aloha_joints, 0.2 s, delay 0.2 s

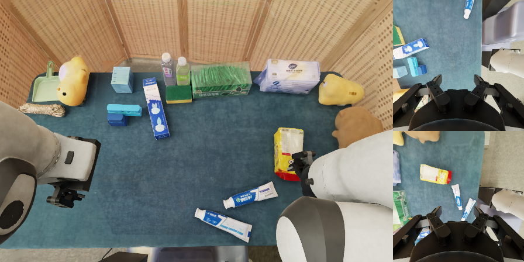R joints 1 -40 -1 -154 -2 115 39, 338 -253 303, 2 -2 -100, -99 -13 -2, 85. L joints 0 -40 -1 -154 0 113 44, 325 249 298, -3 1 -100, -100 0 3, 85. Camera 263 -20 831, 35 2 -93, 8 -100 1
[0.005, -0.696, -0.014, -2.692, 0.007, 1.968, 0.773, 1.00, 0.018, -0.694, -0.014, -2.691, -0.032, 2.016, 0.673, 1.00]

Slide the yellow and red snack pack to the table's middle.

[0.005, -0.696, -0.014, -2.692, 0.007, 1.968, 0.773, 1.00, 0.058, -0.538, -0.116, -2.686, -0.131, 2.157, 0.318, 1.00]
